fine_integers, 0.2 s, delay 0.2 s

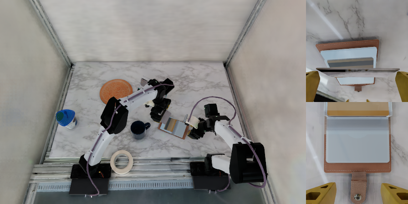R 207 -228 47, 21 42 -88, 91 -41 2, 49. L 297 -72 70, -13 -23 -97, 87 -50 0, 84. Camera -160 16 970, 51 -3 -86, -2 -100 2
20721,-22758,4720,-23702,-15459,-6049,4852,29659,-7245,7042,25854,14969,-3412,8418

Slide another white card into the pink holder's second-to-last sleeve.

20574,-22747,3650,-23752,-15418,-5961,4958,29665,-7255,7047,25858,14972,-3415,7854
